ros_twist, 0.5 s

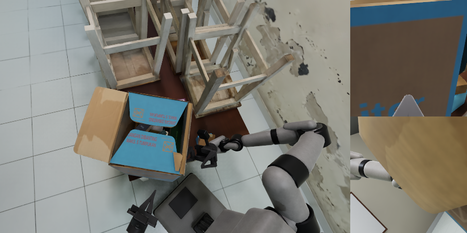R 320 -79 328, 10 91 41, 68 24 -69, 89. L 345 111 373, 35 -93 -9, -94 -35 1, 0. Base. Camera 345 98 1068, 22 -32 -92, -69 -72 9

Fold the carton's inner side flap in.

right_twist: {linear: {x: 0.008, y: 0.001, z: 0.002}, angular: {x: -0.01, y: 0.00, z: 0.00}}
right_gripper: {position: 0.090}
left_twist: {linear: {x: 0.177, y: 0.185, z: 0.016}, angular: {x: -0.01, y: -0.02, z: 0.01}}
left_gripper: {position: 0.000}
cmd_vel: {linear: {x: 0.000, y: 0.000}, angular: {z: 0.000}}
